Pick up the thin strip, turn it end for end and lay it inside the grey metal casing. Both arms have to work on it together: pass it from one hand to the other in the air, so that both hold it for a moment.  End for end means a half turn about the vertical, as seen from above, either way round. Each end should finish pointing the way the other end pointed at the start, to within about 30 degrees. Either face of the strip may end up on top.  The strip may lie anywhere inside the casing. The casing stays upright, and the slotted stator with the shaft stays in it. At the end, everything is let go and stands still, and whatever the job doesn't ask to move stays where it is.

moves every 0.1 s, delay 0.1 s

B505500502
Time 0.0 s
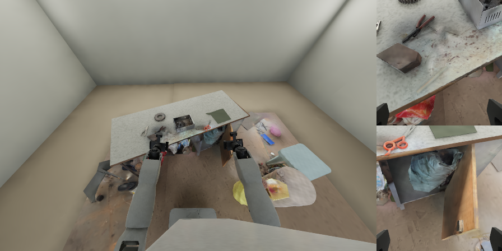C551 R591682358509561578599483501089e584651207 L450685357494564577599514496089e455651207 E500551

L498503497 B510500508
R498499501 L498504497 B515500512
L498503498 B518500514
L498503498 B519501515
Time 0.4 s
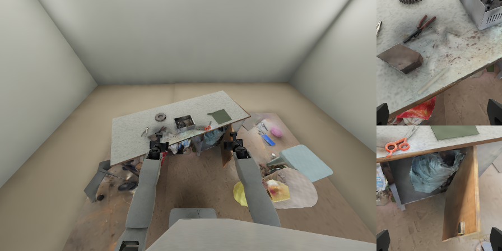C551 R583684362508561579598483503089e578653211 L442687359493564577599514498089e450653209 E500551

L498503498 B519501515
L499502498 B519501514
L499501499 B520501514
B520501514
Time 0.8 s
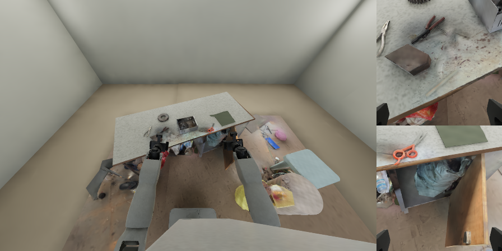C551 R585687365508561579598483503089e581655213 L445690362493564577599514498089e453656211 E500551

B520501514
B520501514
B519501514
B519501514
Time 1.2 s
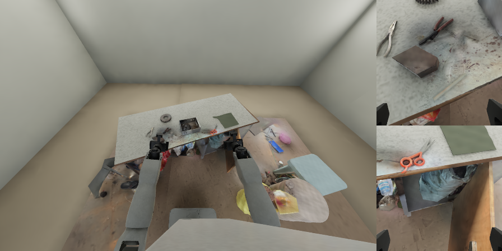C550 R584681364509561579599483503089e578650213 L443685362493564577599514497089e450650212 E500551

B519501514
B519501514
B519501514
B519501515
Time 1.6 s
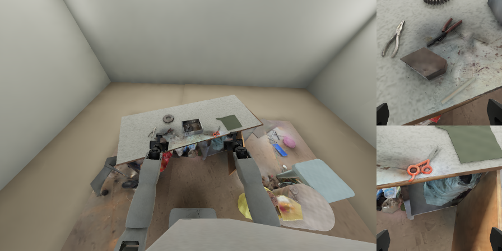C551 R583683362507561579598483504089e580652210 L442687357492564577599514499089e452652207 E500551

B519501515
B520501514
B520501514
B520501514
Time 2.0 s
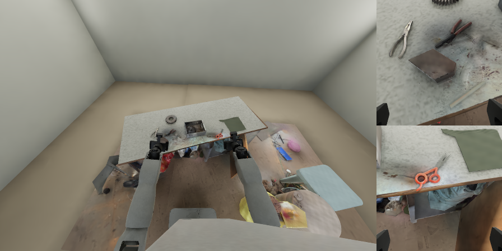C550 R586686366508561579599483503089e580654214 L445689364493564577599514497089e452655213 E500551

B520501514
B519501514
B519501515
B519501514
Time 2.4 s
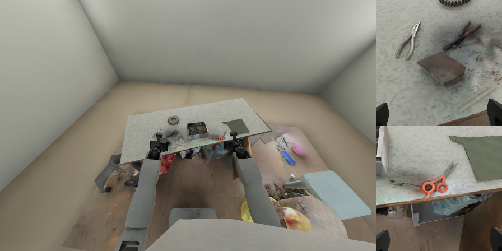C551 R585683362508561579599483503089e580652210 L445686359493564577599514497089e452652209 E500551

B519501514
B520501514
B520501515
B520501515
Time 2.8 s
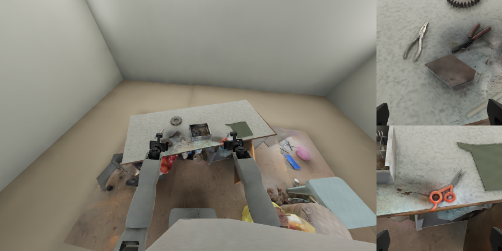C550 R585681359509561579599483502089e580650207 L445684357493564577599514497089e452650206 E500551

B519501514
B519501514
B519501514
B519501514
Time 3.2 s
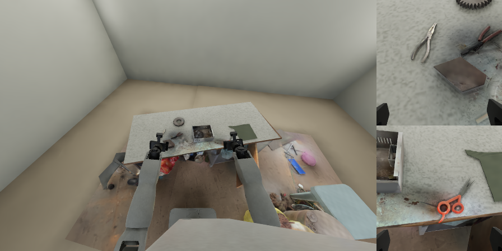C551 R583684365507561579598483504089e580653214 L443687361492564577599514498089e452653211 E500551

B520501515
B520501514
B520501514
B520501514
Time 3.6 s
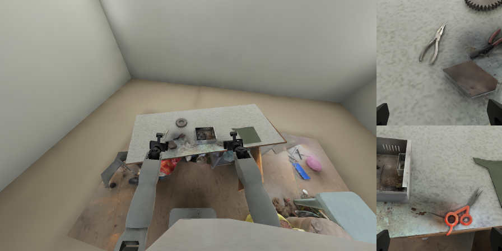C551 R586684364508561579598483503089e582652212 L446687360493564577599514498089e454653210 E500551

B519501514
B519501515
B519501515
B519501515
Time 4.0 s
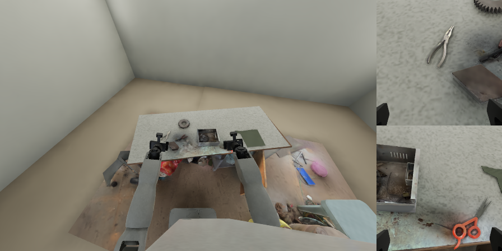C551 R584684365508561579598483503089e579652213 L443687362493564577599514498089e451653211 E500551

B520501514
B520501514
B520501514
B520501514
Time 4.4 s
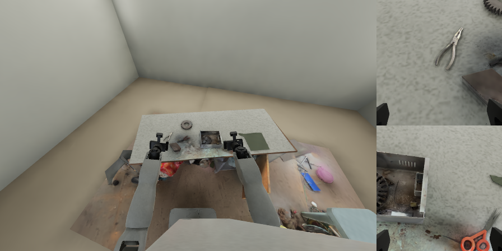C551 R587685360508561579598483503089e582654208 L446688357493564577599514498089e454654207 E500551

B519501514
B519501514
B519501514
B520501514
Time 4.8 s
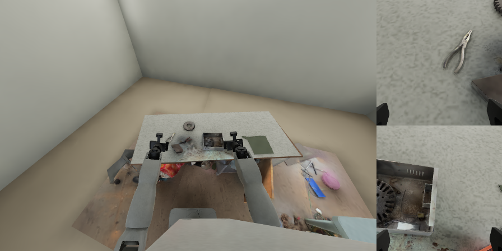C550 R581685364508561579599483503089e576654212 L441689361493564577599514497089e448654211 E500551

B520501514
B520501514
B520501515
B519501515
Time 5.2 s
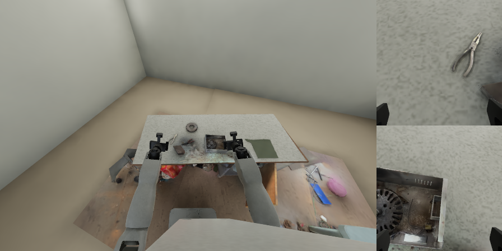C550 R583683364508561579599483503089e578651212 L443686362493564577599514497089e450652211 E500551

B519501514
B514500510
B510500505
B505500502
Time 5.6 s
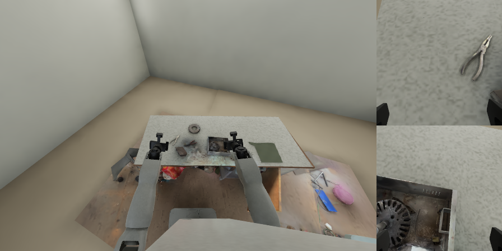C551 R585679363508561579599483503089e580648211 L445682360493564577599514497089e452648209 E500551

hold
hold
hold
L505504497498504501500
L510508494496507502500
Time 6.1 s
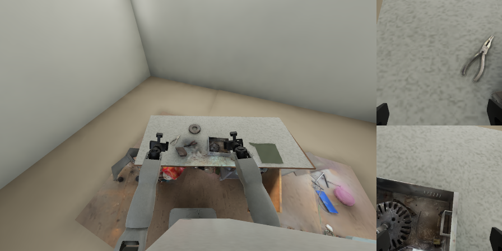C551 R586679362509561579599483502089e580648210 L446683360494564576599514496089e450648209 E500551

L517512489494512503488
L519514485492514505488
L520515482491515506486
L519512483492515505492
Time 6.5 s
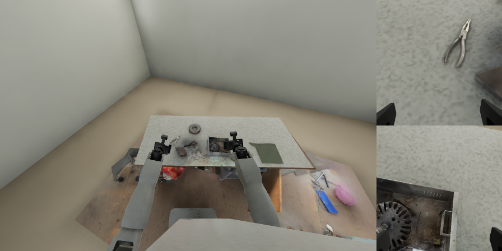C551 R586679362509561579599483502089e580648210 L456688354505572569595517475073e442647209 E500551

L519510485492516505487
L519510486492516505492
L519509487492515505488
L518507490493515505492
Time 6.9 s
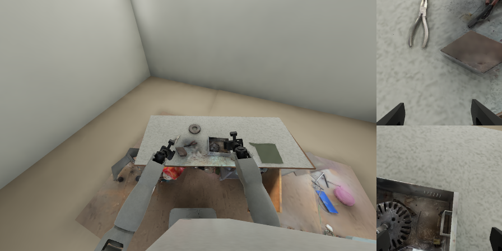C551 R586679362509561579599483502089e580648210 L467695346516581557586517451056e430644210 E500551

L518508490493515505487
L518510489493515506491
L516512489492515506487
L517512490492515505492
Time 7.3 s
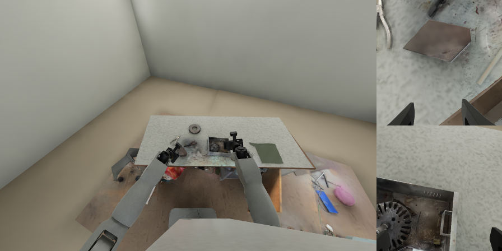C551 R586679362509561579599483502089e580648210 L477700339522588542571515431038e422641217 E500551

L514513493493515505492e489493524
L513514495493515505500e493494525
L514518494493515505500
L516520494493515504500
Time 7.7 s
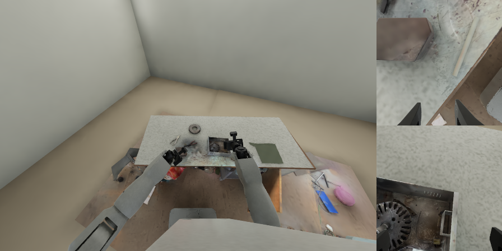C551 R586679362509561579599483502089e580648210 L485707333525594526552510415030e418638226 E500551

L505511501497508503500
L500510505497507503500
L502514502496509503500
L504516500495509503500
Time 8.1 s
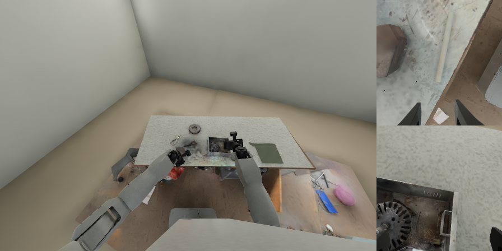C551 R586679362509561579599483502089e580648210 L488714331523596515539505408030e417636234 E500551

L501507504498505502500
L500505505499504501500e507502506
L501507502498505501500e508502505
L503510499497504501500
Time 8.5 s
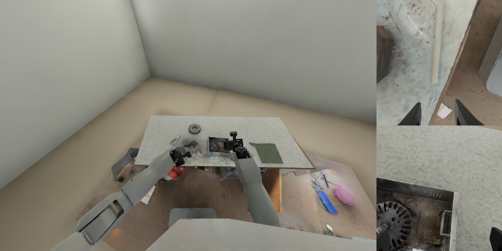C551 R586679362509561579599483502089e580648210 L487717332521597511532504405030e418636238 E500551

L504509497497504501500
L502506502499504501500
L500505504499504501500
L500505503498503501500
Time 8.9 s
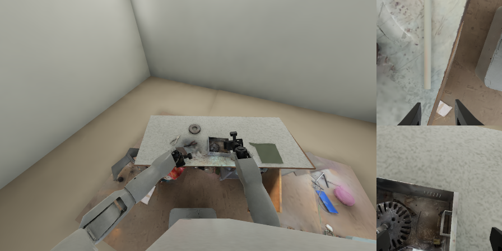C551 R586679362509561579599483502089e580648210 L488721331521598506527500404030e420636240 E500551

L501504502499503501500
L502502502e506502500
Le505503498
hold
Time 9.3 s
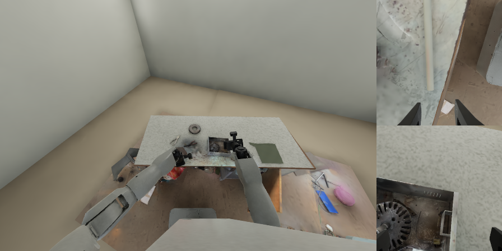C551 R586679362509561579599483502089e580648210 L488721333520598506524501403030e421636242 E500551

L501501498
L500502497
hold
hold
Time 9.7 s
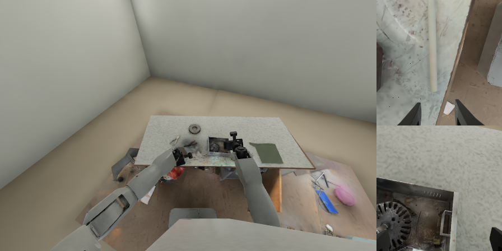C551 R586679362509561579599483502089e580648210 L489721332520598505524500403030e421636242 E500551

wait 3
L501503501500499500495
L501505503500499500495
L503506502
L504505502
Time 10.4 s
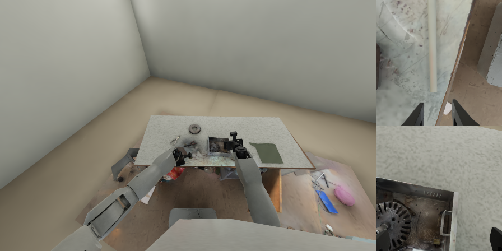C551 R586679362509561579599483502089e580648210 L488723332520598505525500403026e422636242 E500551

L504505504
L503504504
L503504504
L503505504e511504498
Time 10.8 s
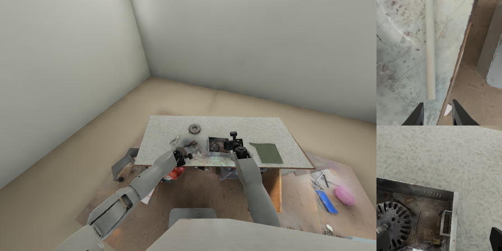C551 R586679362509561579599483502089e580648210 L489726332520598504525499403025e425637242 E500551

L503505503500499500500e511505498
L505504502
L505507498
L503507500
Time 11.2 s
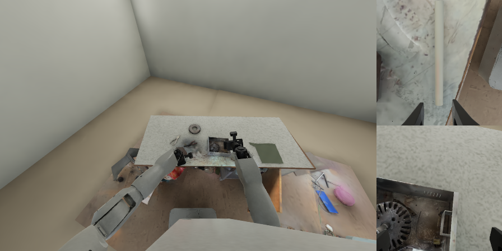C551 R586679362509561579599483502089e580648210 L490728334520598505526500403026e428638243 E500551

L502506501
L503506502
L503504502
L502505502
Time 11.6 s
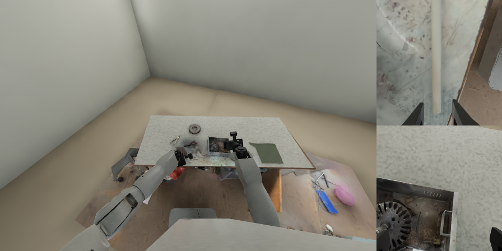C551 R586679362509561579599483502089e580648210 L490731334520598505526499403026e429639243 E500551

L502505502
L501504502
L502503501e507503498
L502504502e508503497
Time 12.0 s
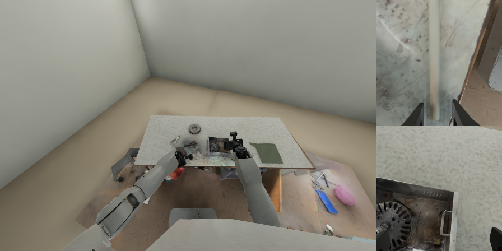C551 R586679362509561579599483502089e580648210 L490733334520598505525500403026e431639243 E500551

L503504501
L503506497
L501506498
L501506499
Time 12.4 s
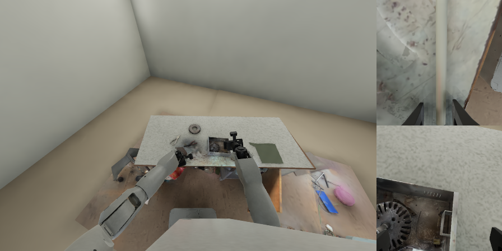C551 R586679362509561579599483502089e580648210 L490733335520598505526500403026e433640243 E500551

L500500500
L500500500
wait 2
L501502499500500500495
L501502499500500500495
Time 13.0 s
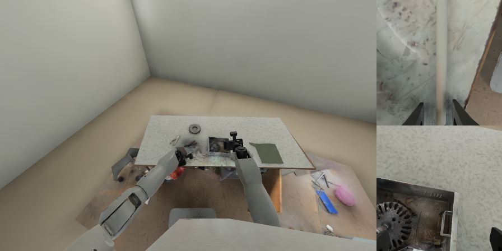C551 R586679362509561579599483502089e580648210 L491733335520598505526500403023e433640243 E500551

L500502499500500500494
L500502498499500500494
L500502498499500500494
L500502497499500500494
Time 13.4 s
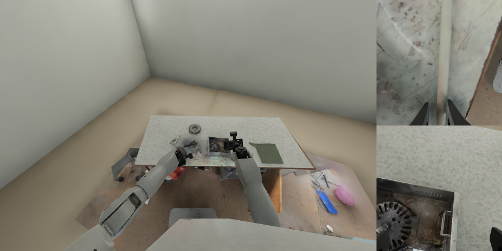C551 R586679362509561579599483502089e580648210 L490733336520598506526501403014e433640243 E500551

L501502496499500500495
L501502496499500500495
L501502496499500500495
L501502496499500500495
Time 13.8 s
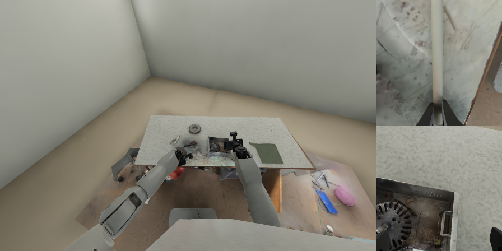C551 R586679362509561579599483502089e580648210 L490733337520598507526501403008e433640243 E500551

L501501496499500500495
R496499499499497502500 L502492494499500497495
R492499498499494504500 L504482492500500494507
R488498497498490506489 L503473497504500489500
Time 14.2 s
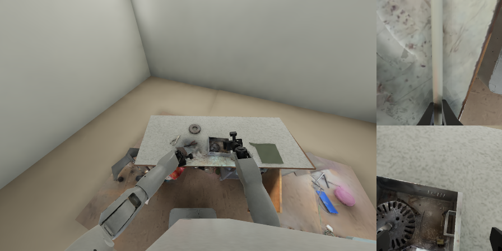C551 R583679361503562578599487507089e582647210 L494732332525597503525497403008e431640241 E500551

R488495497498487507489 L496466507507499486500
R488493497498486507488 L492463510508499484500
R488494497497486507494 L494464508508499483500
R486494497497486507489 L500467506504499482500
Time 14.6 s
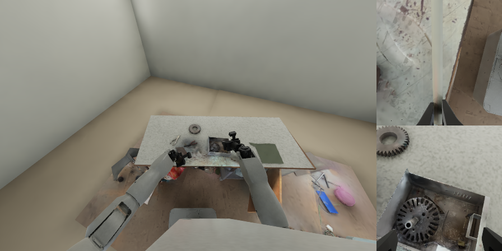C551 R576678359480564574596500527072e591646211 L493719333547588510525497403008e425640233 E500551

R487492498498487507492 L503469505499499482500
R488492498498487507489 L507470509498499482500
R487494498498486507493 L511470514499498482500
R487495498498486507489 L517473514498499482500
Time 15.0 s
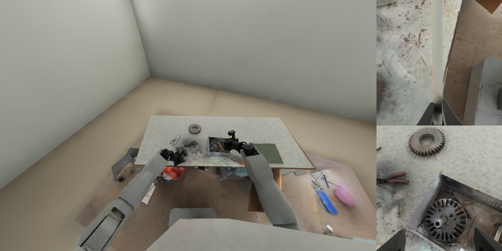C551 R568675358458563565588512545057e600644214 L495708333568573506524486404008e423640230 E500551

R488494499498487507493 L520476513497499482500
R488494499497487507489 L522478515498498482500
R487494499498486508493e523490518 L523478517498498481500
R487494499498486508489e522489519 L523478519498498481500
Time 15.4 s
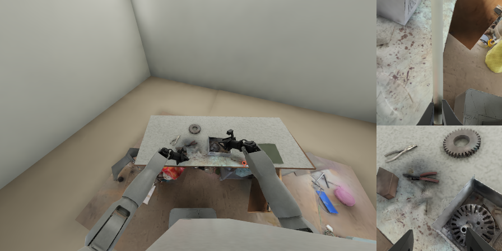C551 R560673356438558552575525562043e607641220 L504702333585552501518472406008e430642232 E500551

R490495499498487507493 L523479520498498482500
R489495501498487507490 L524480519498498482500
R486496500498487507494 L525481518498498482500
R486497501498487507500 L525481519498498482500
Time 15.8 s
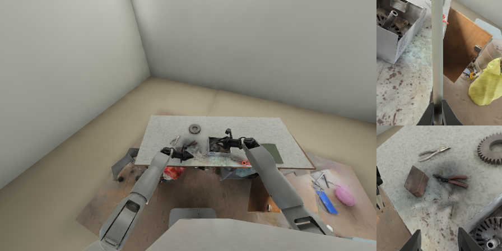C551 R554671354423552536558535574029e613637228 L514696336596528499510462408008e440643237 E500551

R486497500498487508500 L525481519497498482500
R487498501497487508500 L525481519497497482500
R487498502498487508500 L525481519497497482500
R487498503498488507500 L524483517498498483500
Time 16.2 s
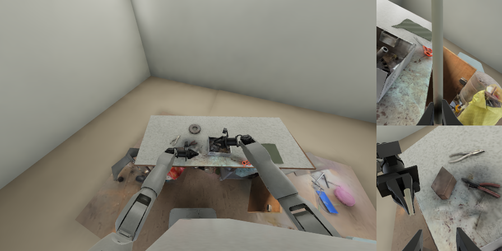C551 R547671352411543517537544582029e613635237 L523691339600501499499454411008e452643243 E500551

R489499503498490506500 L520485517498498486500
R491499504499492505500 L516485517499498489500
R495499503500496503500 L508488514501498494500
R494499502500497503500 L506490513501498495500
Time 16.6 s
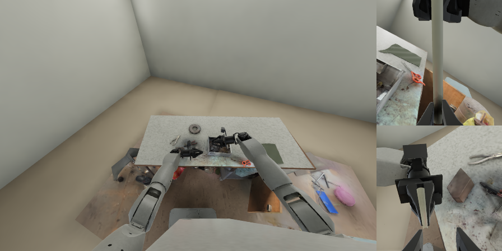C551 R545672353408538506525548584029e612634244 L531687341599484499491451413008e461641249 E500551

R494500500499496503500 L505490512500498495500
R493502500499495502500 L505491513500498495500e503495512
R494500501500496502500 L505490512500498495500e501495512
R496498502500497502500 L503491512501498497500
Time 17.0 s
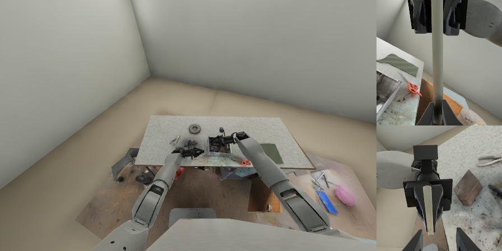C551 R543672353406534500518549585029e610633247 L534686342597477500488450414008e463640252 E500551

R496500501499497502500 L501490513501498497500
R495501500499497502500 L503490511500498496500
R496500501500498502500 L503491511500498497500
R497500501 L503492509
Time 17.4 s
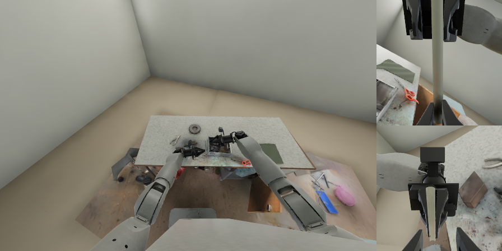C551 R541672353405532496513550585029e609633250 L534685343596472501486449415008e465639254 E500551

L500494509
L498494510
L497494510
L497495510
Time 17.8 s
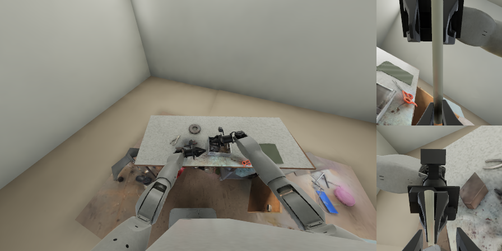C551 R541672353405532496513550585029e609633250 L535684343596471501486449415008e466639254 E500551

L499496508
L500497504
hold
hold
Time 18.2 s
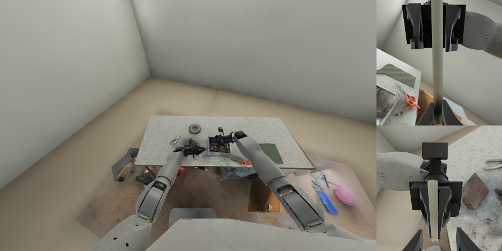C551 R541672353405532496513550586029e608633250 L535683345596471502487450414008e466639255 E500551

hold
R493500498
R486502496
R488502497
R488502496
R490503497
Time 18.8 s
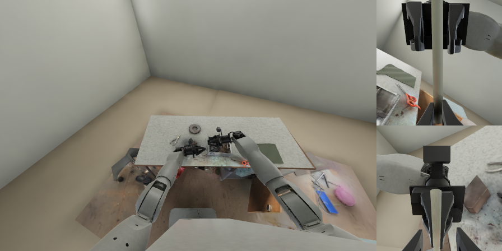C551 R537672352405531496512550586029e607634250 L535683345596471502487450414008e466639255 E500551

R490504497
R491503497
R491503497
R493503498
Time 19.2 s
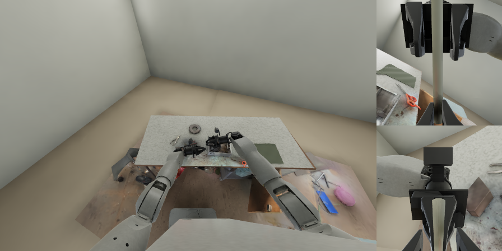C551 R534673352405531496512550586029e605634250 L535683345596471502487451414008e466639255 E500551

R493504498
R493504498
R496503499499500500470
R499502499499500500470
